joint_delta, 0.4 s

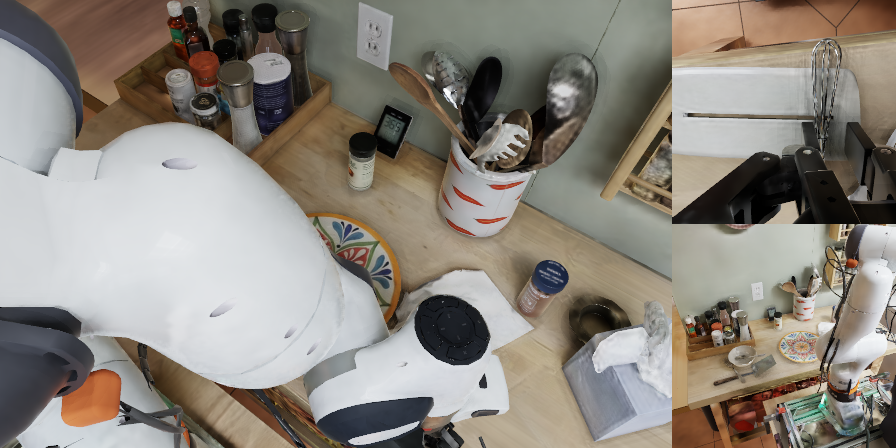R joints -9 -8 -38 -167 -10 162 -31, 244 -233 25, 0 0 -100, 11 99 0, 24. Camera 15 -271 821, 46 34 -82, 60 -80 1

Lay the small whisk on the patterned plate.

R521527487505544515468499
